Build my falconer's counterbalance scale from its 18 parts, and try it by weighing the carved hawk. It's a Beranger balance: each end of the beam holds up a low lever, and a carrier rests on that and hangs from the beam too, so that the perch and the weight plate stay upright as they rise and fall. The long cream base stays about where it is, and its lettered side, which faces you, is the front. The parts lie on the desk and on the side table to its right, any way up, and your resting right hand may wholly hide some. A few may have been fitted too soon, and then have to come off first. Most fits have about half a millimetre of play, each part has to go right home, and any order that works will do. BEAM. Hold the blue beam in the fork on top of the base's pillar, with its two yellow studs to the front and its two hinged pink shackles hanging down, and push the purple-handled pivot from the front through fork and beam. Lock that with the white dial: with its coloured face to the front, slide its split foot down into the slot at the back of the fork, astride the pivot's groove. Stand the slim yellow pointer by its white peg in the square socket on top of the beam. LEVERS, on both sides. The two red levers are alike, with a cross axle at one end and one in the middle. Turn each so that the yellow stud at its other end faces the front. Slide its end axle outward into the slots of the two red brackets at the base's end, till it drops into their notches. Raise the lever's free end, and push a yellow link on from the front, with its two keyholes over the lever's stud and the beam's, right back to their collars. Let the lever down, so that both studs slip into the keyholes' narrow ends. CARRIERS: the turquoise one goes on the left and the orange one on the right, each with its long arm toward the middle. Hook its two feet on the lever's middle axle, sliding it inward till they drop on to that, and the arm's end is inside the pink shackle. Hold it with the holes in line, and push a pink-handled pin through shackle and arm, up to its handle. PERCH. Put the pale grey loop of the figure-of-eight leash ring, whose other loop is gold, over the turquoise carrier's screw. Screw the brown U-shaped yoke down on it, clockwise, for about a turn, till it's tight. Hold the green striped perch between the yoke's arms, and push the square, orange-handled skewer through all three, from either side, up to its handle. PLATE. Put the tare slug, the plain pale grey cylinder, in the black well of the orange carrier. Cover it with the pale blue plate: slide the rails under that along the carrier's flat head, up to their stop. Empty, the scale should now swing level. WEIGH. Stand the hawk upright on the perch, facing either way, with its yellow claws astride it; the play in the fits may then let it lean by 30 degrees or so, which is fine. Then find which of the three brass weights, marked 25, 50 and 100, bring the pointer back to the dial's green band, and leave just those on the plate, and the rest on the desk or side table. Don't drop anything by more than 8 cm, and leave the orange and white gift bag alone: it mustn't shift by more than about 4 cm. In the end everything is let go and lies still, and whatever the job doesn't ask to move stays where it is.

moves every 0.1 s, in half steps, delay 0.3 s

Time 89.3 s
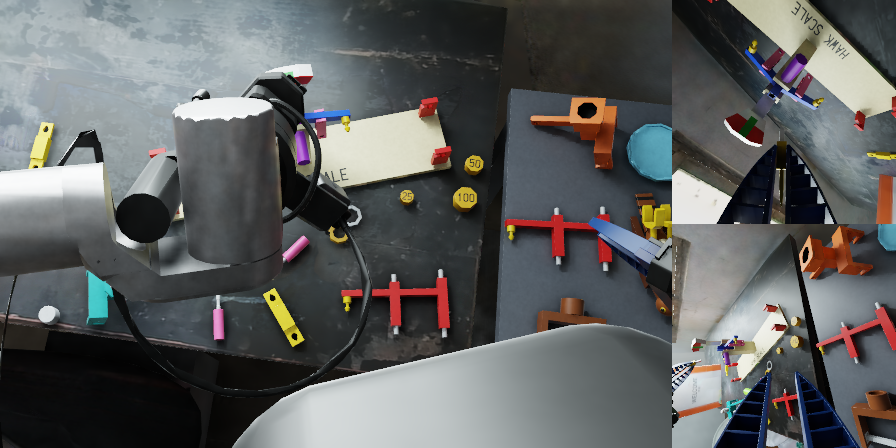C573 R570680306449556565559578479024e609627195 L480670335495580560433542438009e424600272

L517506512500518519492e537464514
L517504514502518520492
L513506513501518517492
L511508510499518516492
L511508510499514516492e531482508
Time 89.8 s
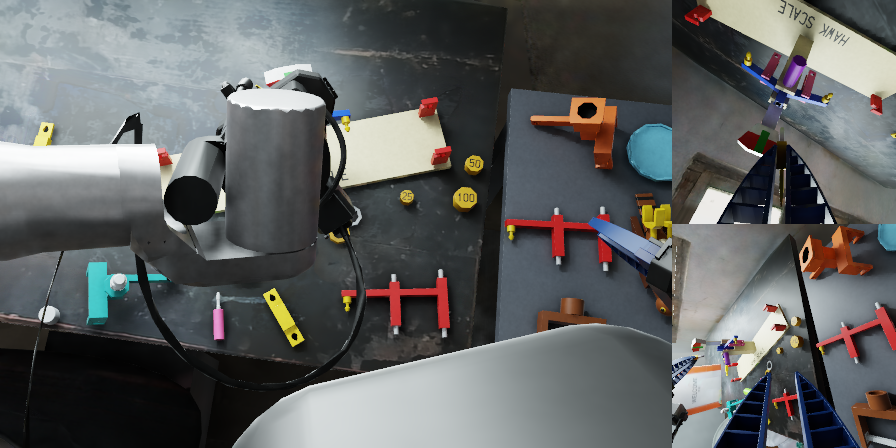C573 R570680306449556565559578479024e609627195 L485672338491579561418529451009e432595276

L510508508500512513492e531480508
L508506509502512513492
L504508508500512513492
L506508506501512511492
L504506506501510511492
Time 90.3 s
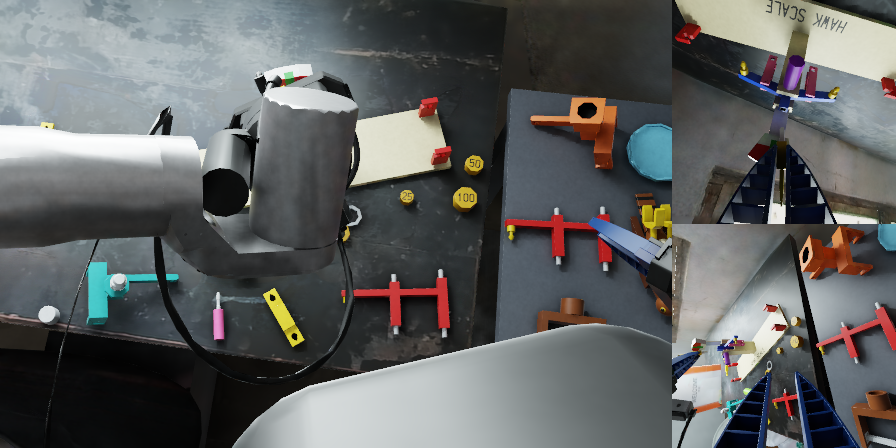C573 R570680306449556565559578479024e609627195 L488673340489578562410519461009e438592278

L506506506499510510492
L506506506499508508492
L503506505500506506492
L503508503500508506492
L503508503499508508492
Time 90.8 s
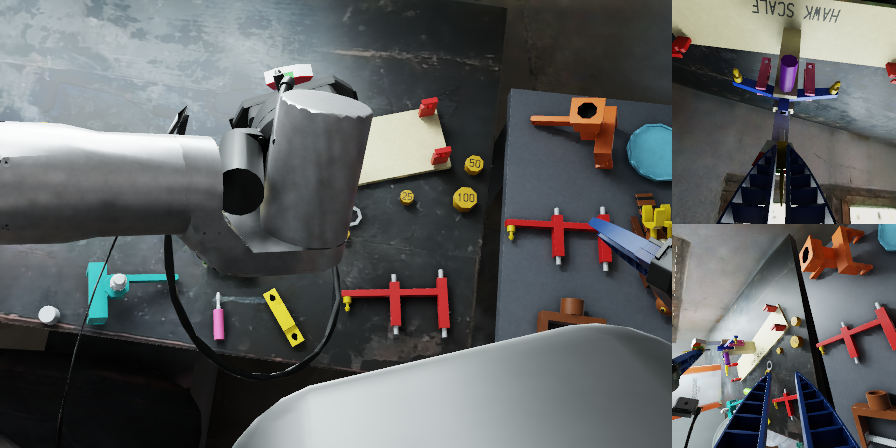C573 R570680306449556565559578479024e609627195 L488675342487577563405509470009e442592278

L503508503499508508492
L503508503500508506492
L501508503500506506492
L503510503499506508492
L503506503500506506492
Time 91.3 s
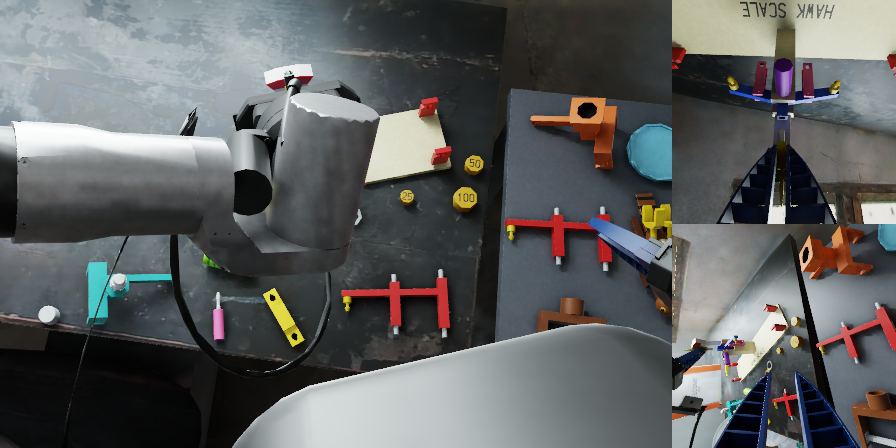C573 R570680306449556565559578479024e609627195 L489677343487576564403503476009e444593279

L502502501
hold
hold
hold
hold
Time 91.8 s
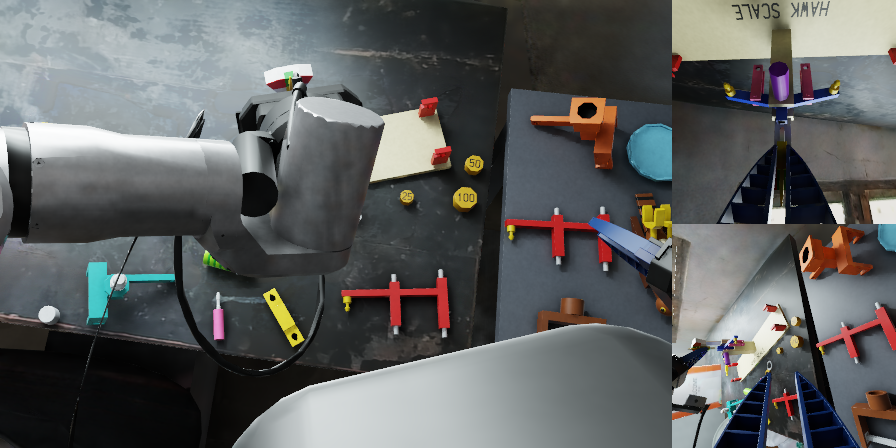C573 R570680306449556565559578479024e609627195 L489679343486575564402499479009e445593279

L500502500498500499492
L501504498495500496492
L500506500
L497506501
L498508499
L501508498
L500510500e496520501
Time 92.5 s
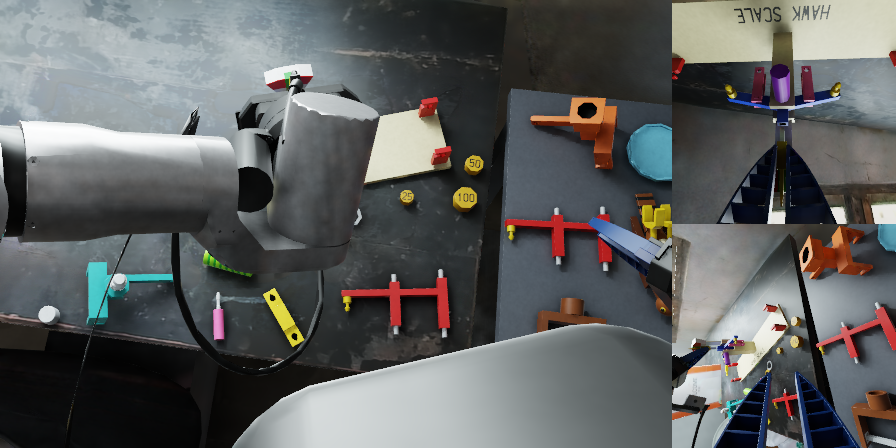C573 R570680306449556565559578479024e609627195 L489679343487577563402500480009e445593279

L501512498e496522501
L499510497
L500500500500500500492
L500500500
hold
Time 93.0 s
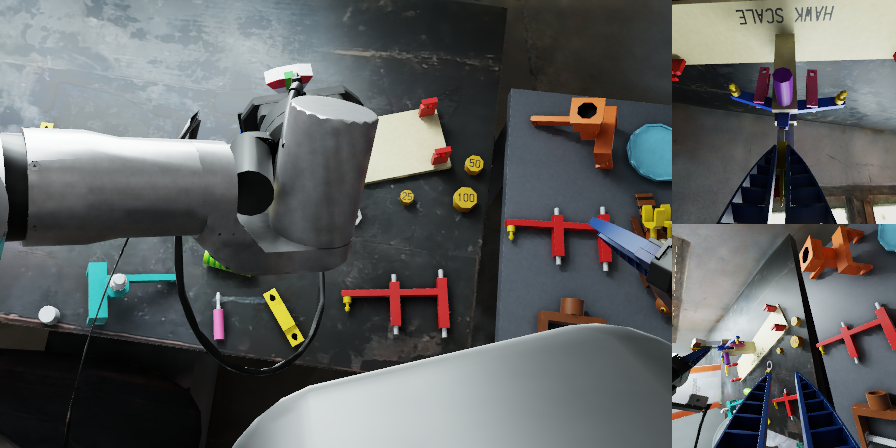C573 R570680306449556565559578479024e609627195 L490680343488576563402501480009e444596279

hold
hold
L496500499
L496496499
L494496498
L494494498497498501492
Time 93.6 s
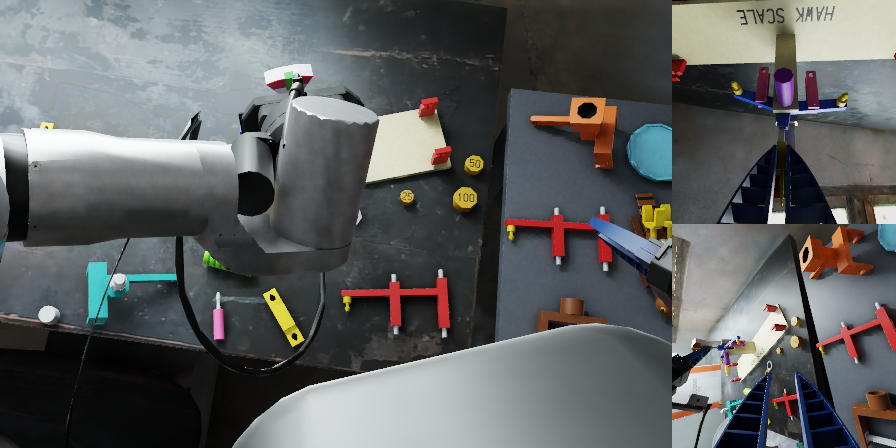C573 R570680306449556565559578479024e609627195 L490680343488576563402501481009e444596279

L498494499
L501494503
hold
hold
hold
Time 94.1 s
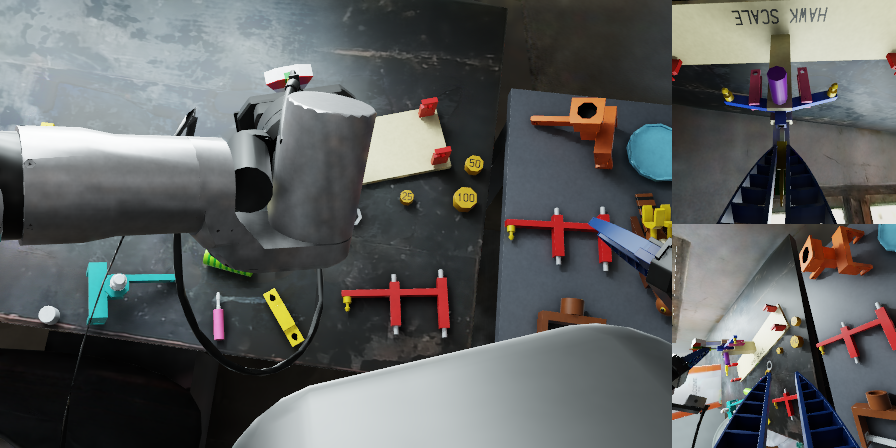C573 R570680306449556565559578479024e609627195 L489680343486577562402499479009e444595279

hold
hold
hold
hold
hold
hold
